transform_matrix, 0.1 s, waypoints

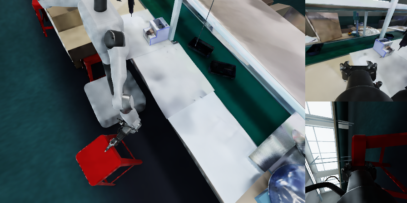R -317 -572 -274, -91 -29 -29, 28 9 -96, 51. L 297 441 167, 75 -32 -58, -39 -92 1, 88. Camera -235 -961 1102, 27 38 -88, 87 -48 6
right matrix: -0.305 0.275 -0.912 -0.317 0.952 0.093 -0.291 -0.572 0.004 -0.957 -0.291 -0.274; gripper: 0.051
left matrix: 0.540 -0.387 0.747 0.297 -0.214 -0.922 -0.322 0.441 0.814 0.014 -0.581 0.167; gripper: 0.088

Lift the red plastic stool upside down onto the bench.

right matrix: -0.323 0.246 -0.914 -0.345 0.947 0.090 -0.310 -0.586 0.006 -0.965 -0.262 -0.222; gripper: 0.011
